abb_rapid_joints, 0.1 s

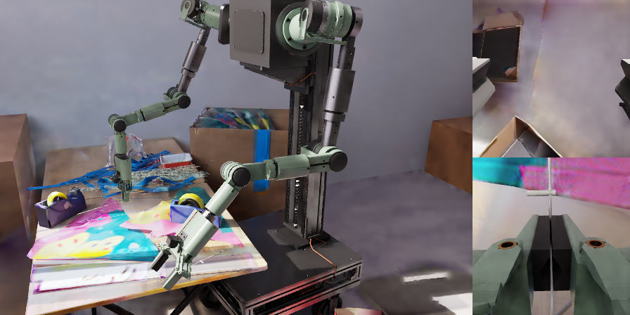R joints 113 -88 -74 -55 6 77 -13, 510 -397 44, 1 -1 -100, 18 -98 1, 1. L joints 79 97 -94 -81 9 45 -16, 668 460 208, 72 0 -69, -1 -100 -1, 75. Torso joints 643. Base. Camera 961 1354 869, -47 -81 -34, -87 50 0
T_ROB_R: MoveAbsJ [112.9,-88.3,-73.6,-55.1,5.6,77.5,-13.0], vmax, fine, tool0;
T_ROB_R: g_MoveTo 1.1;
T_ROB_L: MoveAbsJ [79.1,97.4,-93.8,-81.3,9.2,44.8,-15.7], vmax, fine, tool0;
T_ROB_L: g_MoveTo 75.4;
Set_torso [643.0];
Set_base [0.0,0.0,0.0];

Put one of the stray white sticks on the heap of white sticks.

T_ROB_R: MoveAbsJ [110.4,-88.0,-73.6,-66.7,6.8,86.8,-12.7], vmax, fine, tool0;
T_ROB_R: g_MoveTo 0.0;
Set_base [-0.2,0.0,0.0];
